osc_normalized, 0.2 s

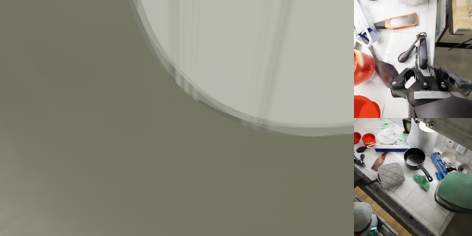R 271 496 17, 20 -51 -83, -98 -16 -13, 30. Camera -1058 1280 964, 31 -78 -54, -93 -37 0

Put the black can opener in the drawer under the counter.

[-0.001, 0.000, 0.003, -0.004, 0.003, -0.001, 0.99]
